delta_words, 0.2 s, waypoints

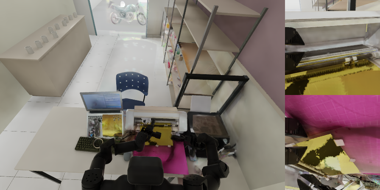R 326 1180 565, -77 48 42, -49 -87 8, 20. L 146 1119 705, 35 34 87, -13 94 -31, 14. Camera 1293, 2 73 69, 100 -3 0

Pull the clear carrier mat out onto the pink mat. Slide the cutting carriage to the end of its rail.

R away 1 tipaway 0 close 4 L close 1
